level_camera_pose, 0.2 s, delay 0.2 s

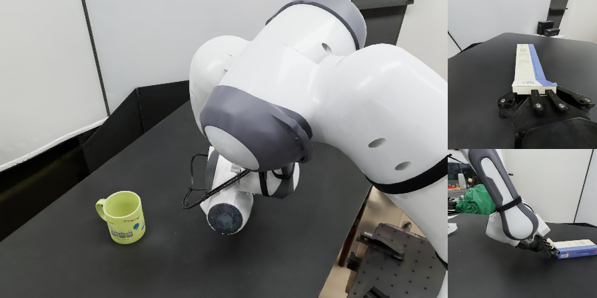R 57 726 794, 16 45 88, 98 1 -18, 7. Camera 751, 0 63 78, 100 0 0
R514681448516545588598501482007

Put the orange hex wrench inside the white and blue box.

R514681449516545588598500482000
